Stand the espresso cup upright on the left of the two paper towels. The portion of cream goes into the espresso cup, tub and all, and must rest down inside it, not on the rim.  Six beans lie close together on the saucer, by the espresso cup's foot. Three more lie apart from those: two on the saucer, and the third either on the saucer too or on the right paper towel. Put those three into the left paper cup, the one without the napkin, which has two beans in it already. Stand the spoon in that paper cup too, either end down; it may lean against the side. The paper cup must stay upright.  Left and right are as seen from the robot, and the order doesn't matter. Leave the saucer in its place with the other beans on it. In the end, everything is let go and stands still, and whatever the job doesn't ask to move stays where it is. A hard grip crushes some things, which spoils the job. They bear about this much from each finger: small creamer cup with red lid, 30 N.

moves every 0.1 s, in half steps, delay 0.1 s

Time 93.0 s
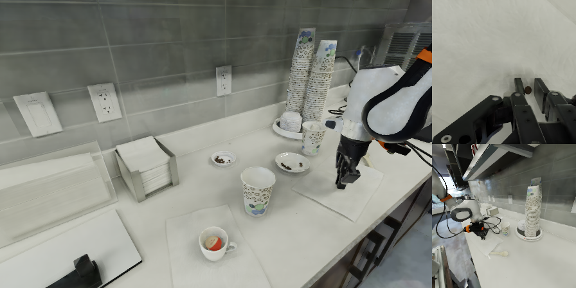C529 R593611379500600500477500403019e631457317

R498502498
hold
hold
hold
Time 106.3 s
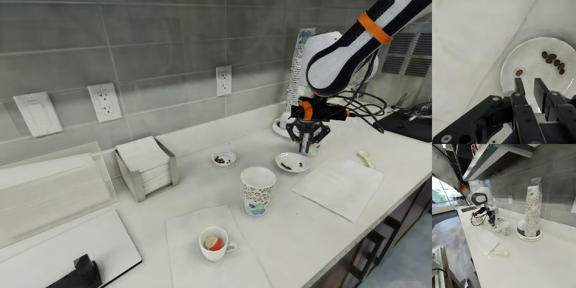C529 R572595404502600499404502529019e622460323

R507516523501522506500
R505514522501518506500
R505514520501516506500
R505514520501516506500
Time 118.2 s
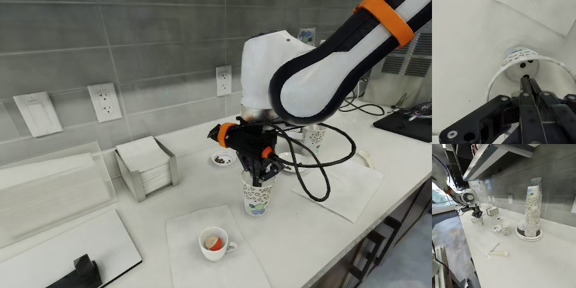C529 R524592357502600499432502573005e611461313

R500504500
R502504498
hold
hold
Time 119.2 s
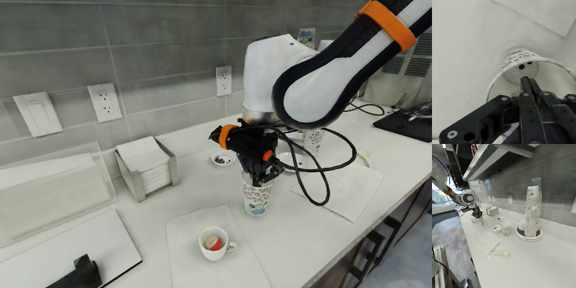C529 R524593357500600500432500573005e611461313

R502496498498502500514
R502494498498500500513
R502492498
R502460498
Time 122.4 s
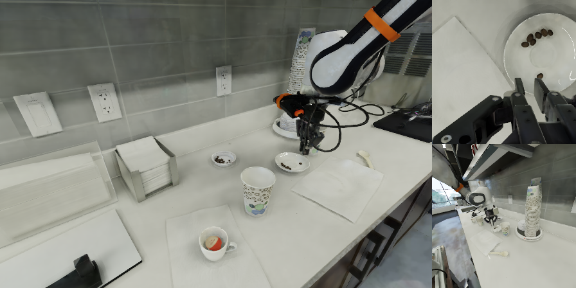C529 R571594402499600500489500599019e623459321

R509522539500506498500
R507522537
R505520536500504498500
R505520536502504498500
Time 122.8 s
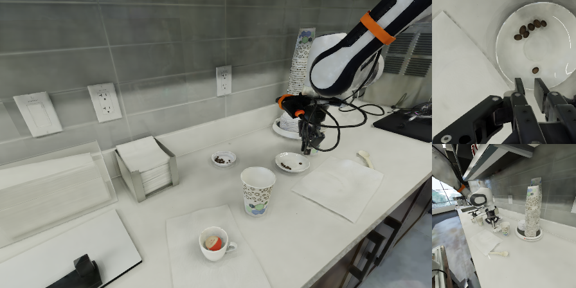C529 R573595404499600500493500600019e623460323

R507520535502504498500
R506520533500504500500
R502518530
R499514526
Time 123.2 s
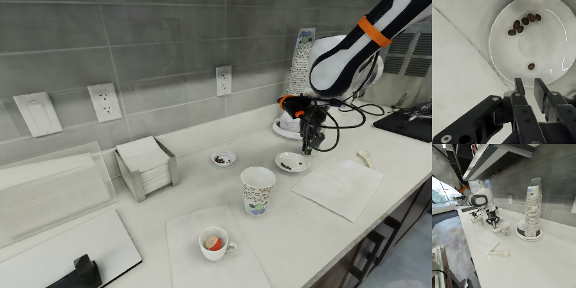C529 R575597406499600500496500600019e622461324

R497512525
R495512523
R495512521
R495512521
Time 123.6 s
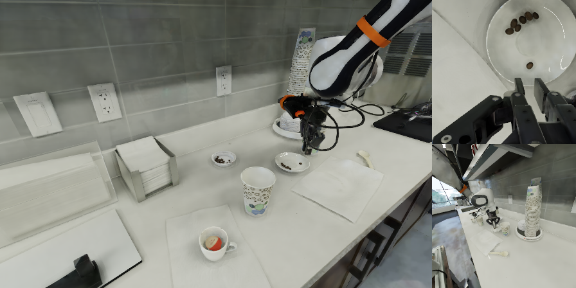C529 R575597407499600500497500600019e621461325

R496512519
R498510514
R499506508
hold
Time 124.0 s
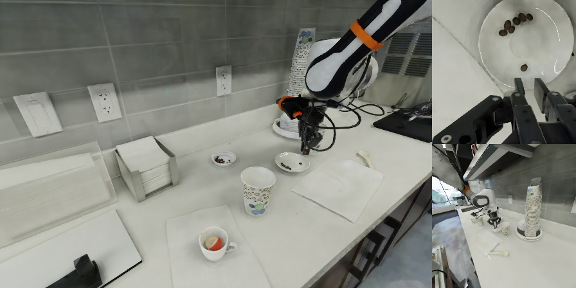C529 R574599409499600500496500600019e620462326

hold
R499494496
R499494496
R501496496
R501496496
R501496496
R501496496
R501496496
R501496496
R495514495500496500500
R491532495500492500500
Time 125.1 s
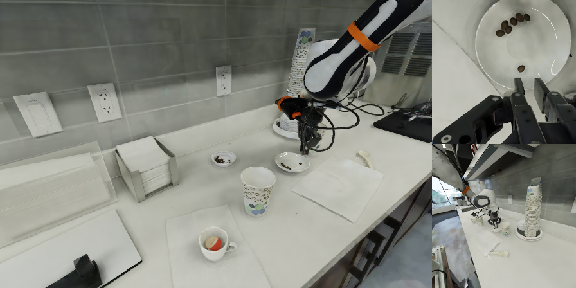C529 R574599410499600500495500600019e619463327

R491538495500492500500
R490546497500492498500
R488548500500492498500
R488548502502492498500
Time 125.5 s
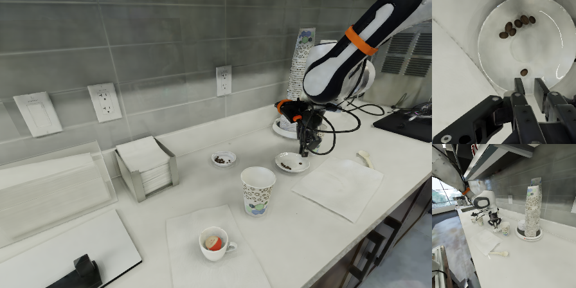C529 R574602409499600500492500600019e618463328

R488544502502492498500
R490534503
R492532503
R492530503
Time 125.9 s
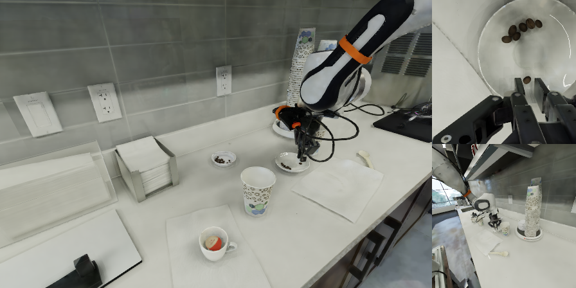C529 R573606409500600500488500599019e615465329

R493530505
R493530505
R493528505
R493524505
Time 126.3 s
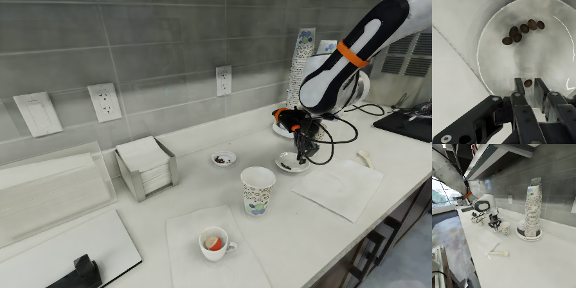C529 R573608409500600500488500599019e614466330

R493520505
R493518505
R493516505
R495514507
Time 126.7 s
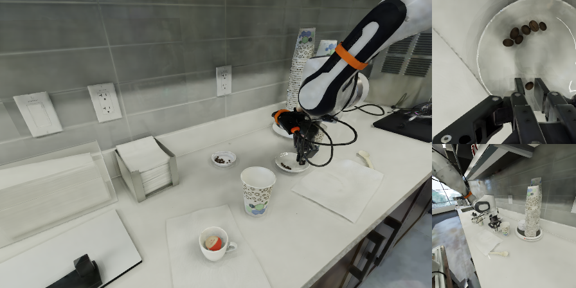C529 R572609408500600500488499599019e613466331

R497510506
R499506506
hold
hold
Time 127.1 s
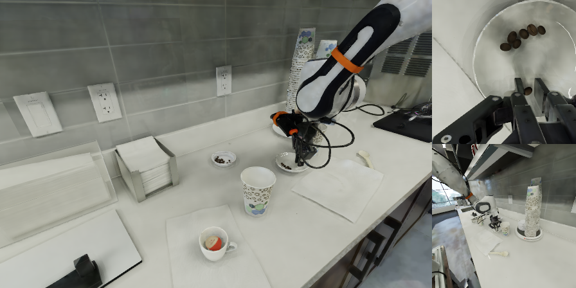C529 R572611409500600501488499599019e612467332

hold
hold
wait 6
R502500498498498500482
R502500498498498500482
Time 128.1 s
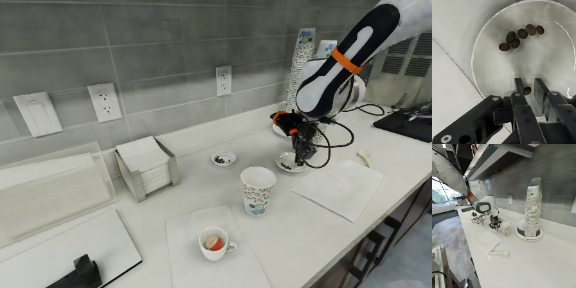C529 R572611409500600501487499599017e612467332

R502500498498500500485
R502500498500500500495
hold
hold
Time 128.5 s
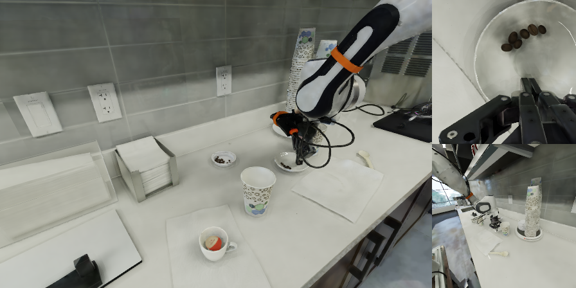C529 R572611409500600500487500599005e613467332

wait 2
R499468494
R495436491500496500496
R476406469500492500496
R457382449500490500496
R443384431500490500496
R439396421502492500496
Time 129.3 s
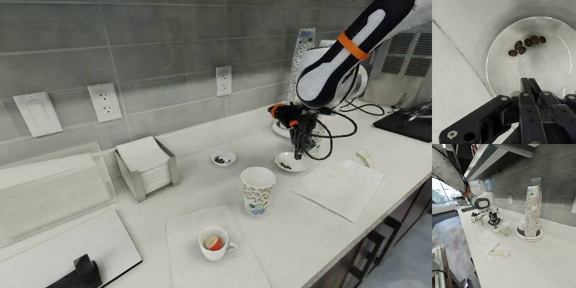C529 R567601406499600499482501598005e616464327

R445416418502492498496
R451434420502494498496
R468452438
R468458440504498497496
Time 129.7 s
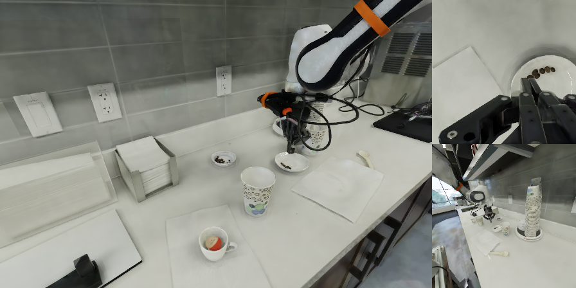C529 R556590395498600499476501597005e621460320

R466458440504496497496
R473464449
R468462444504498497496
R464462440504498497496
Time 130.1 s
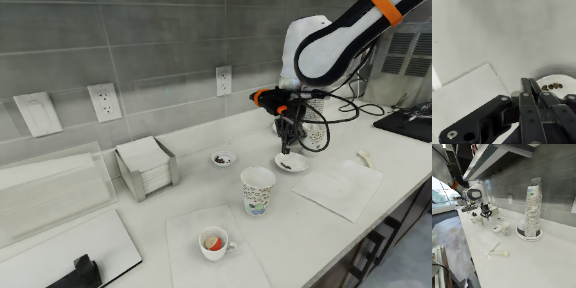C529 R550586388498600499472501596005e622458316

R476468453
R469468448504498497496
R467468446504498497496
R460468439504498497496
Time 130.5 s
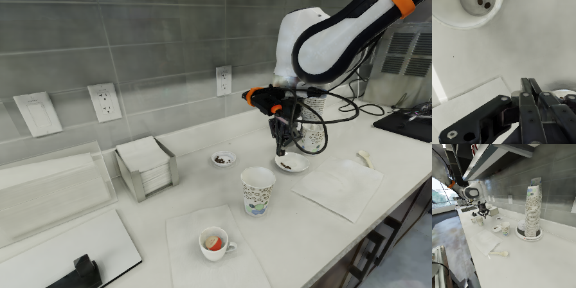C529 R544582380498600499469501595005e623457314

R453466436504496497496
R452468438504496497496
R452470444503496496496
R455474449503498496496
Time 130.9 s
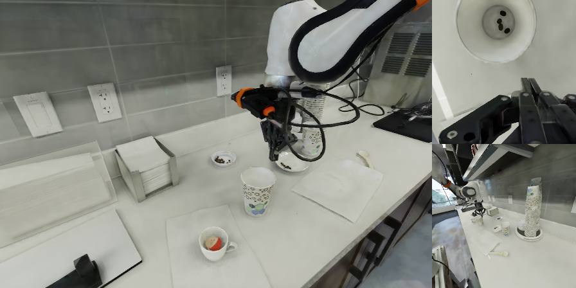C529 R535580369498600498465501594005e623457311

R460478457506500497496
R470482472506500497496
R475486479506502497496
R480488482
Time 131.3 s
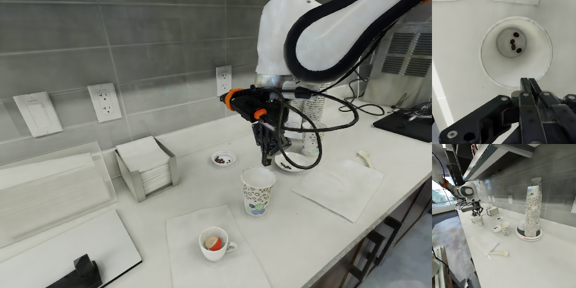C529 R530578362498600498462501593005e622457310

R480490484503502496496
R482492486503502496496
R481492490503502496496
R481496492506502497496
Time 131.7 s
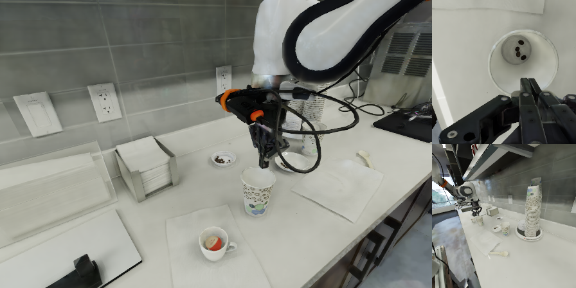C529 R527577359498600498461501592005e622457310

R481498492506502497496
R481498492506504497496
R481498494506504497496
R484498500506504497496
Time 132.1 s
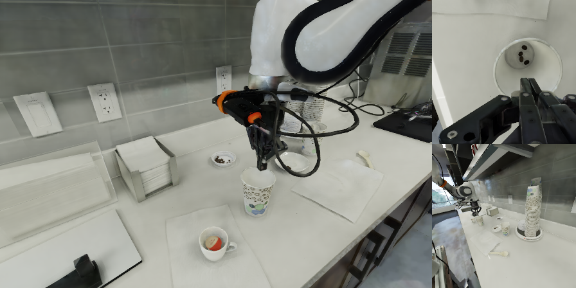C529 R526577357498600498460501592005e621457309

R489496506504504497496
R491496507504504497496
R491496509504504497496
R491496507504504497496
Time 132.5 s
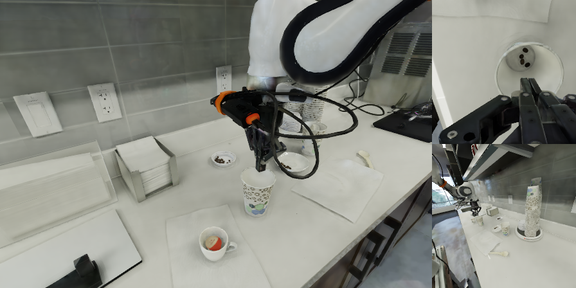C529 R525577356498600498460501592005e621457309

R493498507504504497496
R497498504
hold
hold
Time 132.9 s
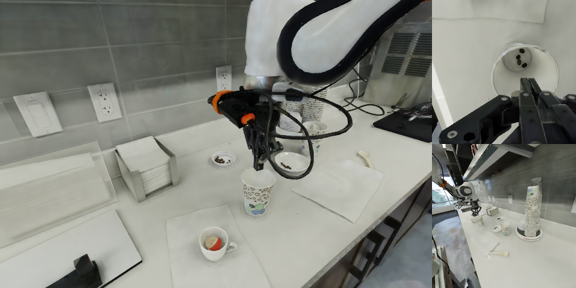C529 R524577357499600500462500592005e620457310

hold
hold
hold
hold
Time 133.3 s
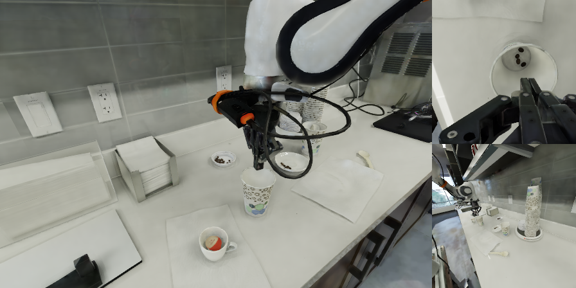C529 R524577357500600500462500592005e619458310

hold
R502520498
R502538500
R502554500
R500562502
R498552502
R498544502
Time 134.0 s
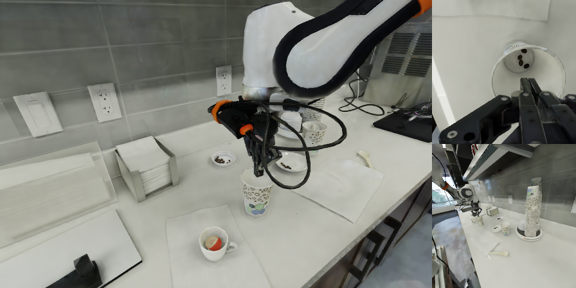C529 R525584357501600499462501592005e616459311

R498536502
R498530500
R500526500
R500524500
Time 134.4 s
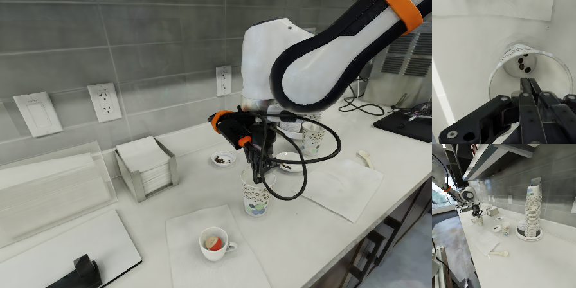C529 R524588357502600499462501592005e614460312

R500524500
R500524500
R500524500
R500520500
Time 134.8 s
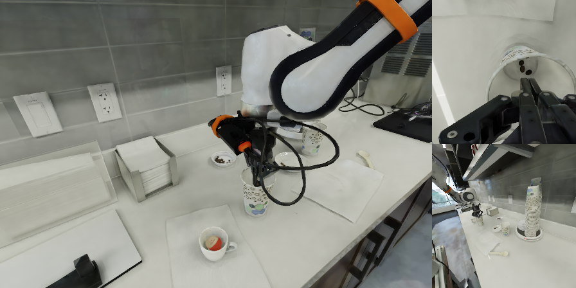C529 R524591357502600500462501592005e612461313

R500514500
R500508500
R500506500
R500504500
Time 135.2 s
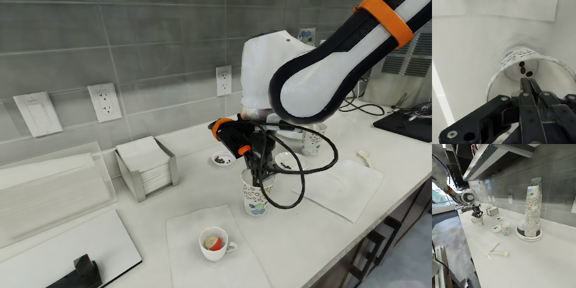C529 R524592357502600500462501592005e611461313

R502504500
R504502497
hold
R502496498
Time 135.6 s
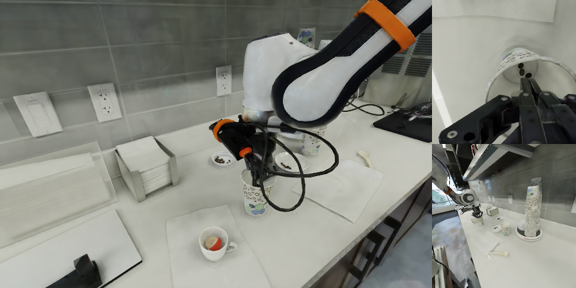C529 R524593358500600500462500592005e611461313

R502496500
R502494498
R502494498
R502494498
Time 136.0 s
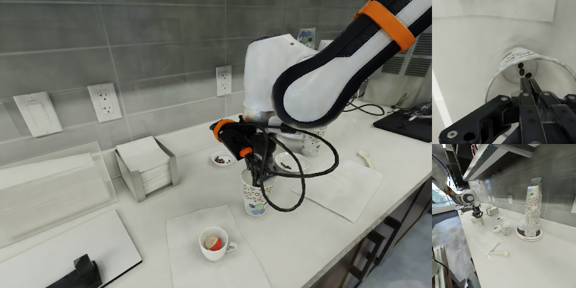C529 R524593358500600500462500593005e612461313

R502496498
hold
hold
hold
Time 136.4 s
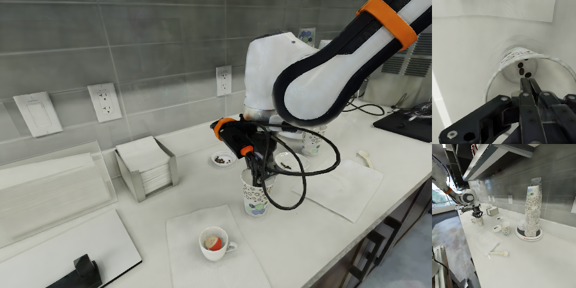C529 R524593358499600500462500592005e612461313

hold
hold
R500500498500500498522
R500500500500500498522
R500496500500500498519
